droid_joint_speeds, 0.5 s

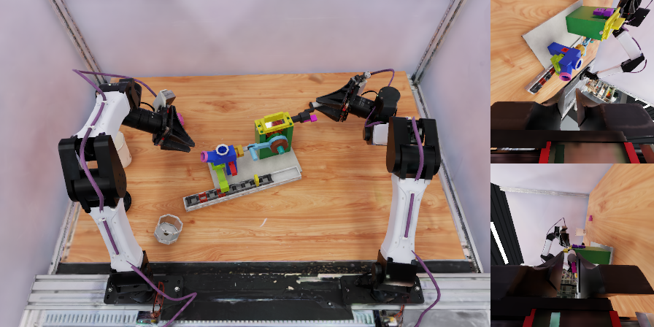R joints -6 137 80 63 -69 94, 512 -185 149, 44 90 4, 6 1 -100, 25. L joints 5 114 95 -72 54 0, 353 195 172, 5 -81 -59, 6 -58 81, 23. Camera -179 3 955, 51 4 -86, 1 -100 -4

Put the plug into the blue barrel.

[0.00, 0.00, 0.00, 0.00, 0.00, 0.00, 0.72, -0.12, 0.01, 0.09, 0.33, -0.62, -0.15, 0.29]
